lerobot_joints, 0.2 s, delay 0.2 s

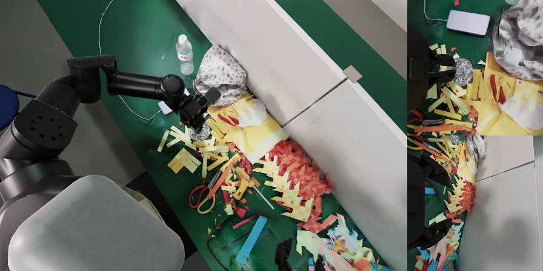R joints 18 -8 -27 -153 18 71 60, 381 -333 241, 78 23 -58, 28 -96 -1, 92. L joints -31 49 -51 -100 135 38 79, 346 212 34, 0 0 -100, 18 -98 0, 8. Camera 233 -11 940, 14 19 -97, 81 -58 0
{"right_j1.pos": 17.6, "right_j2.pos": -8.0, "right_j3.pos": -27.3, "right_j4.pos": -152.6, "right_j5.pos": 18.0, "right_j6.pos": 71.4, "right_j7.pos": 60.3, "right_grip.pos": 100, "left_j1.pos": -31.1, "left_j2.pos": 49.4, "left_j3.pos": -51.1, "left_j4.pos": -99.6, "left_j5.pos": 134.8, "left_j6.pos": 38.3, "left_j7.pos": 79.3, "left_grip.pos": 9}

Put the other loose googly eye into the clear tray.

{"right_j1.pos": 17.6, "right_j2.pos": -8.0, "right_j3.pos": -27.3, "right_j4.pos": -152.6, "right_j5.pos": 18.0, "right_j6.pos": 71.4, "right_j7.pos": 60.3, "right_grip.pos": 100, "left_j1.pos": -34.4, "left_j2.pos": 50.9, "left_j3.pos": -56.0, "left_j4.pos": -100.2, "left_j5.pos": 135.8, "left_j6.pos": 35.7, "left_j7.pos": 77.3, "left_grip.pos": 30}
